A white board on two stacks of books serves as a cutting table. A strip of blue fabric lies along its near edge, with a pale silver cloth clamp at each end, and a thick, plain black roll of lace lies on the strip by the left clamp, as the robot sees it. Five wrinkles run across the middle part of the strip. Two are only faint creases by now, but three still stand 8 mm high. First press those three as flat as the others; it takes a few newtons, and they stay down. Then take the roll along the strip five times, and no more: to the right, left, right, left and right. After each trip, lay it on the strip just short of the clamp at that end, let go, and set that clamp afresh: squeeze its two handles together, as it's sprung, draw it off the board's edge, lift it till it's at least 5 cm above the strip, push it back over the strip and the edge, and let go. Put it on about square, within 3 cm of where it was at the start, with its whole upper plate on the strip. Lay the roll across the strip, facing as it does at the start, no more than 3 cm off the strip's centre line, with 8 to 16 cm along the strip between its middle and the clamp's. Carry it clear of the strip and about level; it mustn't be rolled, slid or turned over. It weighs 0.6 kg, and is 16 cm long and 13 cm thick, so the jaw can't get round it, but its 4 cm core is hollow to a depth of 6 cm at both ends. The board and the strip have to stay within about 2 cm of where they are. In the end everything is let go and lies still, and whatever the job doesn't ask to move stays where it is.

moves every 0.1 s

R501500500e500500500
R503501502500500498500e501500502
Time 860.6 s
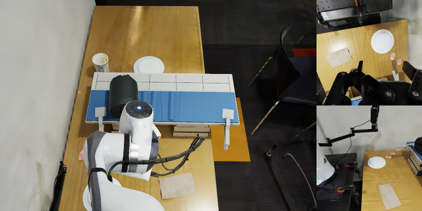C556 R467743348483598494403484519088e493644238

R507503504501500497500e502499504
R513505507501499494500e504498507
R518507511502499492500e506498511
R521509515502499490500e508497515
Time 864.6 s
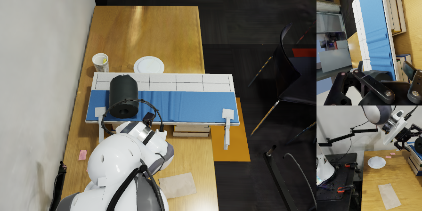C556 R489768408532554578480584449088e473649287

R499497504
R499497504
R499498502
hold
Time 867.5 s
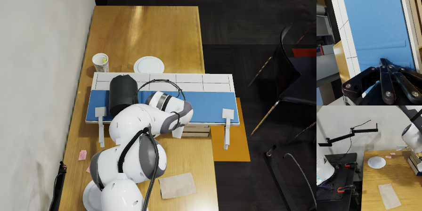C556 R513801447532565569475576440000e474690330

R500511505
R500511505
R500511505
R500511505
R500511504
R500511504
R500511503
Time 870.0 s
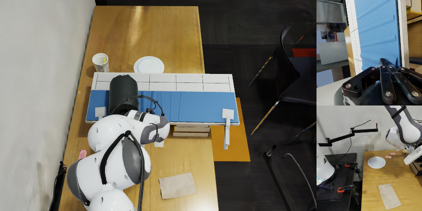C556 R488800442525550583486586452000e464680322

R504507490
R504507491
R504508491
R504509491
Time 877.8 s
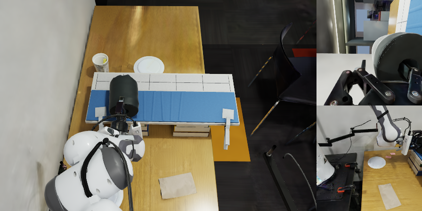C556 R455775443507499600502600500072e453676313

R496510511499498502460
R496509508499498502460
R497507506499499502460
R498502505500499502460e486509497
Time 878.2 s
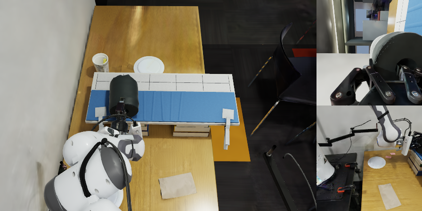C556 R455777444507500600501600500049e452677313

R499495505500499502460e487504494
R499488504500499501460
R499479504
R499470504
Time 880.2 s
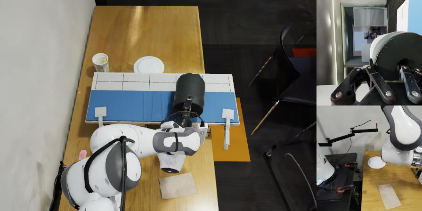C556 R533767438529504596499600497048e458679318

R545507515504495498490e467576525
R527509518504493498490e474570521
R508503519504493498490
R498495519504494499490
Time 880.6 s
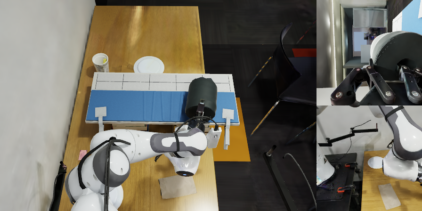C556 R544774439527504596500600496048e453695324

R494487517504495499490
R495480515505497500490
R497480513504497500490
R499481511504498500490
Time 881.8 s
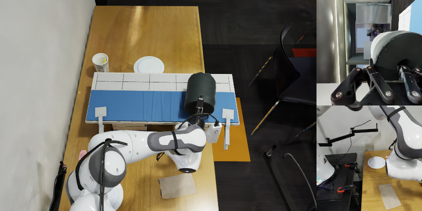C556 R543770443523500597500600500047e451699324

hold
R501503501500497500490
R501506502500494500490
R502510502499494500490e483546502
R503514503498495499490e482550501
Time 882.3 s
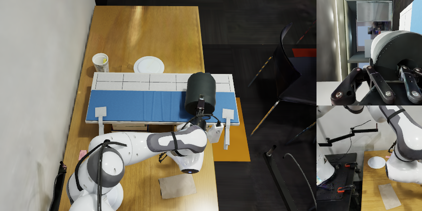C556 R544771443520499598499600501047e449704325

R500517503498496499490
R498519504
R500516502e491535499
R503512501e493529499
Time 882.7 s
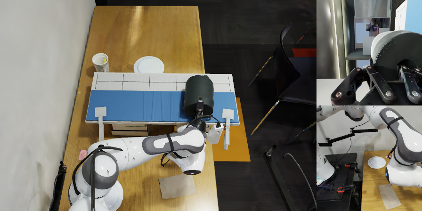C556 R542776444517500599499600500047e446713325

R504508500
R503507500
R503507499499501499532
R503507498499501500532
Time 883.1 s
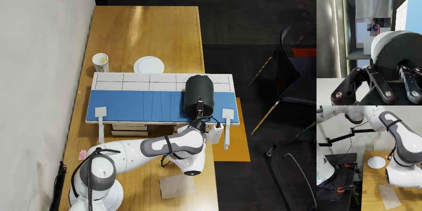C556 R542776444517499599500600501051e445717324

R503507497499501500532
R503509496498501500524
R503514494497502500515
R503517492497502500506
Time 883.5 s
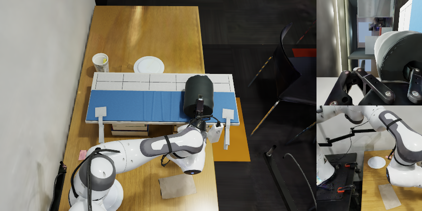C556 R542774445516497599500600503079e445717324

R501517487497502500500
R501517482496502500500
R500517476496502500500
R500517470496502500500
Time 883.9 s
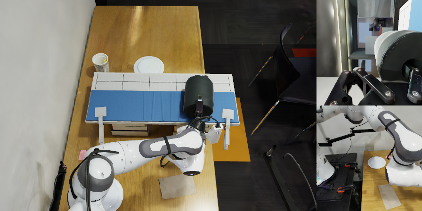C556 R542774443517497599500600503079e443717323

R500516466497501500500
R499516463497501500500
R499516460496502501500
R499517458496502501500
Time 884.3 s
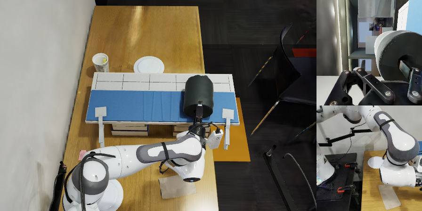C556 R541774436516497599501600503079e440717321

R498517456496502501500
R497516455497502501500
R501520446496504501500
R505523437495507502500
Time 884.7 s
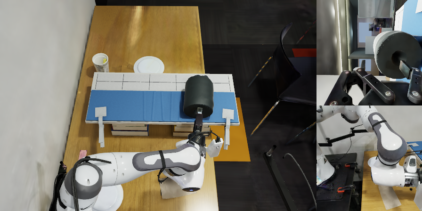C556 R540775426517497598501600502079e436718317

R518530428494513503500
R527536424493518503500
R538542426492522504500
R545546430490524504500
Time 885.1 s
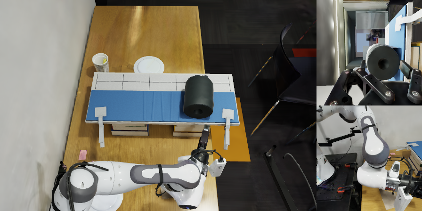C556 R549782408531501595499600499079e433718314

R550550439490525504500
R554554446490526503500
R547550462492519502500
R539546477493513501500
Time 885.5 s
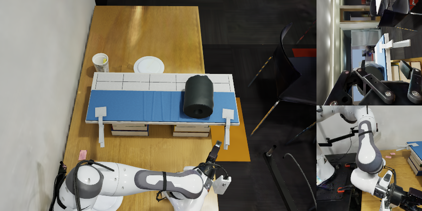C556 R562792395548507587494600495079e435719317

R526535487494508500500
R517527491495506499500
R509521491495504499500
R505520490494504499500
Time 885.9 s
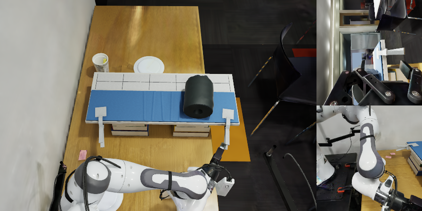C556 R566795395551507586494600495079e439720320

R504519489494503499500
R505519489494503499500
R505516491495503499500
R505510494497502500500
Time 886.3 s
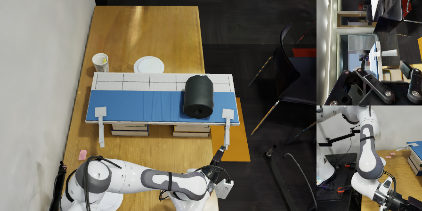C556 R566799392553510584494599491079e440720321

R504505497
R502501499
hold
hold
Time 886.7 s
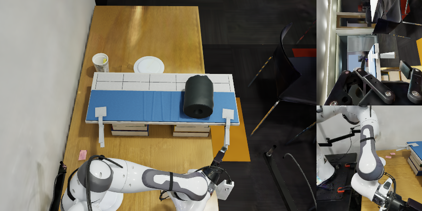C556 R567800392554511584494599491079e441720322

R498500501
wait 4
R505512508501500499500
R510524516
R517527522503500498500
R523525526505501496500e535521523
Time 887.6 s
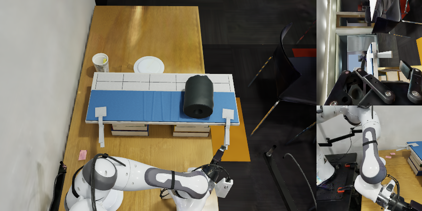C556 R568805396553510584494599492079e444722324

R525517527506501495500e536517523
R524509527507500495500
R521504525507500495500
R517502523506499496500
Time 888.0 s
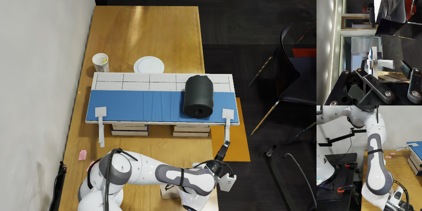C556 R575807404555504583498600497079e453724330

R510503515504499497460e522503511
R505502509503498497460e517498508
R502501503502499498460
R500499499501499499460
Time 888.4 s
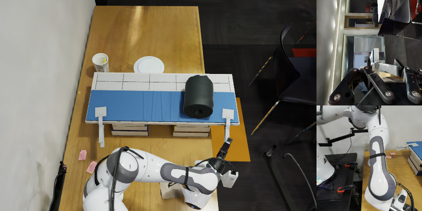C556 R578807407554501584500600499053e458725332

R497498498501499500460
R495498497501500500460
R495498496501500500462e505486502
R495498495501500500471e505485502
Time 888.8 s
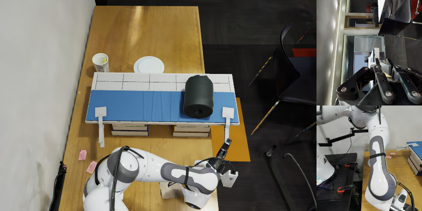C556 R577807408554501584500600499022e458724332

R494492485498500501478
R493485475495499501479
R493480458493499501479
R492477446492500501479
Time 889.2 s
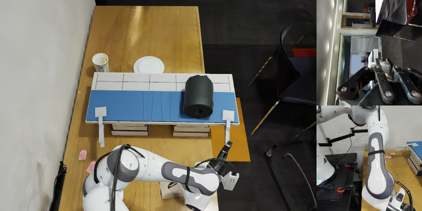C556 R577805402555506584501600493021e457719332

R490479436493499501490
R488482431496499502490
R489485436e472496484
R490486442e474504486
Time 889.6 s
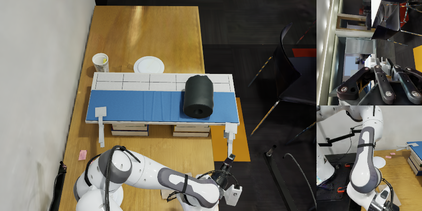C556 R577802384556511582501599486021e452715329

R491474461503497502490
R493460476505497501490
R496442488508496501490
R496429495510496501490
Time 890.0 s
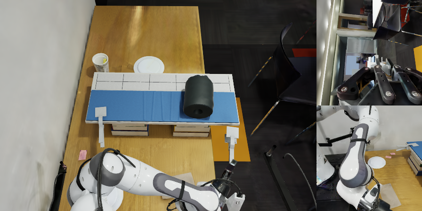C556 R577794377555509583501599488021e447713326

R496425498510496501490e479473481
R495426499510496502490e481472480
R493439498509496502490
R493452497508496502490
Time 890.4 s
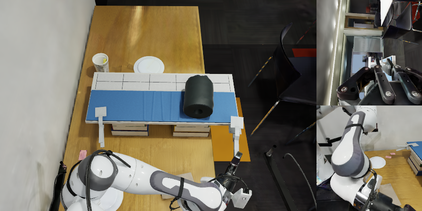C556 R578776378554503584502600495021e444708322

R493468496506496502490
R493477497504495502490
R494491498501495503490
R494502499499495502490
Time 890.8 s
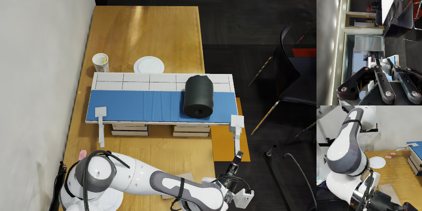C556 R578774376552504585501600495021e443706321

R495521499498495502490
R497538500497495502490
R499553502496496501490
R502560506495496500490
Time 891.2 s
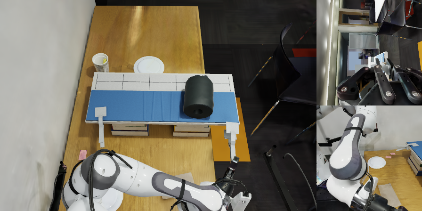C556 R575786375550511586498599489021e445710324

R504556510498497499490e513547515
R505550512500498498490e513547513
R506531510502498497490
R506515507502498497490
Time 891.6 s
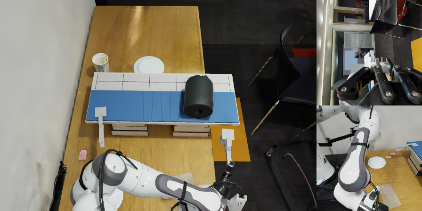C556 R575802378549514586497599485021e449718327

R506502504502498497490
R505495502503499498490
R504493501503499498490
R504492501503499498490
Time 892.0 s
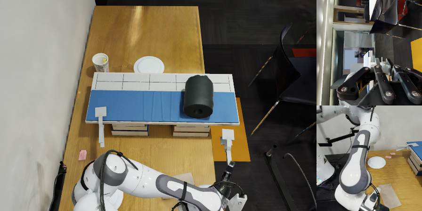C556 R576803378548513587499599486021e449721328

R503494501503499498490
R503496500
R502498500
hold
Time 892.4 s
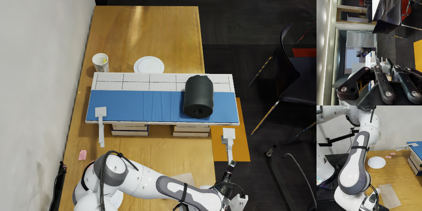C556 R577801378548510587501599488021e449723328

hold
hold
hold
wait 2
R504501510
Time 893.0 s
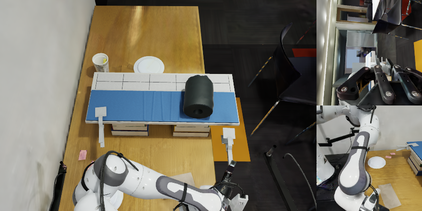C556 R577801379548510587501599488021e450723328

R508502521
R509503533
R510504540
R508507545500501500490
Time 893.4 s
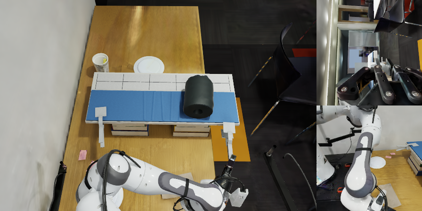C556 R578802387547508588499600492021e452723329

R506510549501501499490
R506513548503501498490
R506513546504501498490
R506514538504502498490
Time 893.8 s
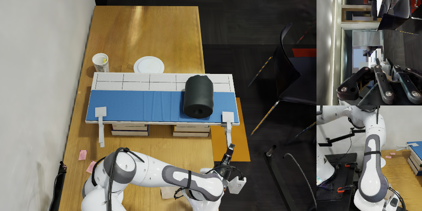C556 R579803401547503588498600498021e457724331

R504516531503502498490e522506509
R502513520501501498540e517500507
R501509512499501498540
R501504505499501498540
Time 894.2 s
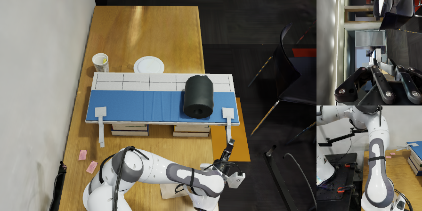C556 R580805407547500588498600501036e461726333

R498502502498501498540
R496502500498501498538
R496502499498501498529
R493501493495501499520
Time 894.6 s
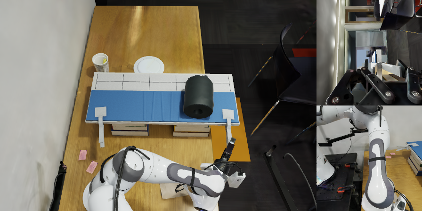C556 R580805407548499588498600502071e461726333

R490501488492501501511e492480497
R484500479490500502500e484475493
R479498472488500504500
R473493465489501504500
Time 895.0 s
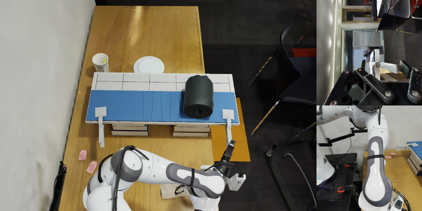C556 R579805403547504588498600497078e459723333

R470489460490501504500e462473480
R460481472492499503500e456472475
R451474485494497502500
R440465504497492501500
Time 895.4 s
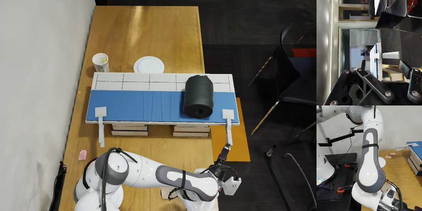C556 R570799398545507589497600494078e450718327

R433460516500488501500
R433457527501485500500e461476468
R434456533502483500500e466482470
R440458542503481499500
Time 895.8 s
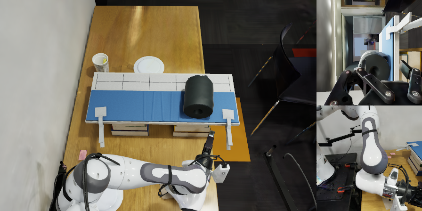C556 R551786408531502595499600498078e439713320

R445461548503481498500
R463473544501486499500
R477483539499492499500e496504497
R488493526498496500500e497505498
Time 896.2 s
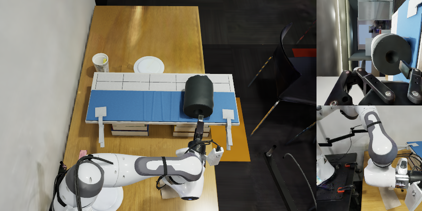C556 R541776421519497598500600504078e437712317

R493501514496498500500
R496507506495499500500
R497509503495500500500
R497508502495500500500
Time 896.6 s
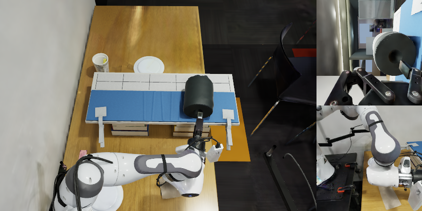C556 R540775423518497598500600503078e437713317

R496507503495500500500
R496505502496500499500
R496502501
R496501500
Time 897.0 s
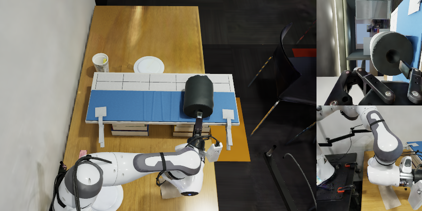C556 R540777423518500598500600500078e436713317

R497501499
hold
hold
R501499499
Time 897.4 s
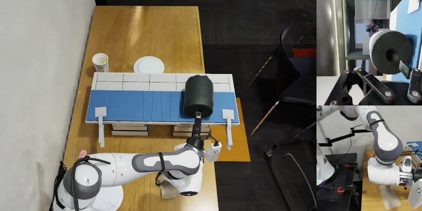C556 R539777423518501598501600499078e435714316

R501499499
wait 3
R502500508
R504500518
R505500525
R507501531e512511512
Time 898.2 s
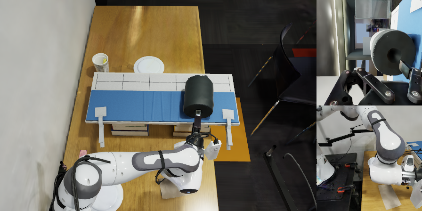C556 R539776427518500598500600500078e436714317

R510502532e513513513
R510504531
R509505529
R508506526
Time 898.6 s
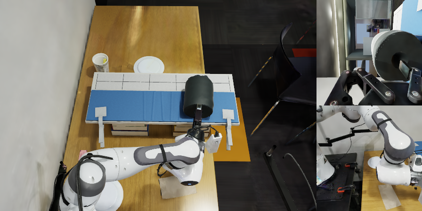C556 R540776434518500598501600500078e439716320

R508505525
R508505524
R507505524
R507505523
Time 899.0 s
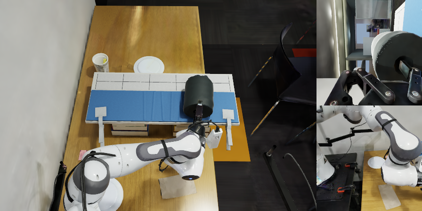C556 R542776439518500598500600500078e441718322

R506505521
R506505520
R506505516500501500460
R505505513500501500460
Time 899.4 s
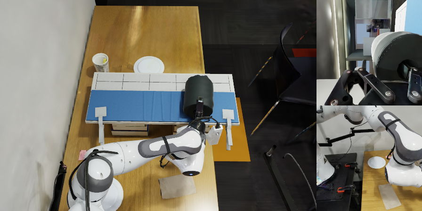C556 R542776443518500598500600500070e443718323

R504505509500500500460
R503504506500500500460
R502503503500500499460
R501501502500500500460
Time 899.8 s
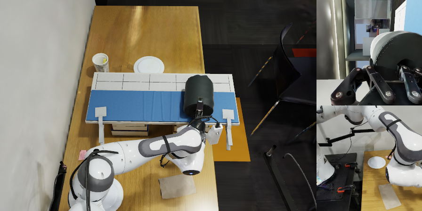C556 R542776444518500598500600500048e444719324

R500495502500500500460
R499489501500500500460
R499479501
R499470501
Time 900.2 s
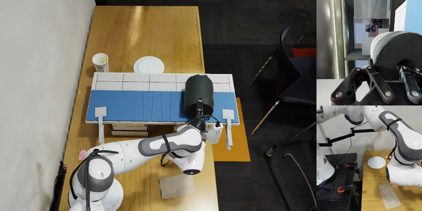C556 R543776444518502598501600498047e443718323

R485463500
R471457500503500501490
R449458498504498501490e471470472
R433461497503496502490e467468465
